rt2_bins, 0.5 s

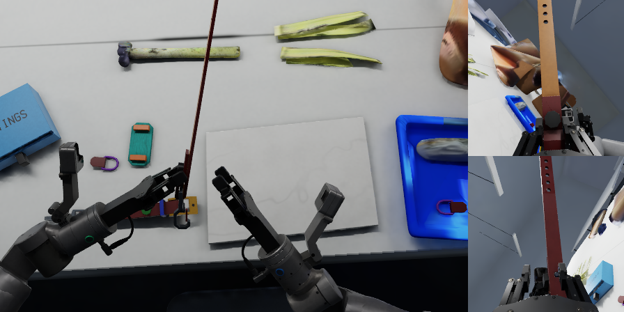R 421 14 244, 73 56 39, 51 -7 -86, 38. L 436 82 226, 40 -89 20, -57 -7 82, 26. Camera 279 3 850, 28 -2 -96, -6 -100 0

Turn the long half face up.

0 128 128 128 128 128 128 117 123 117 136 106 139 128 205
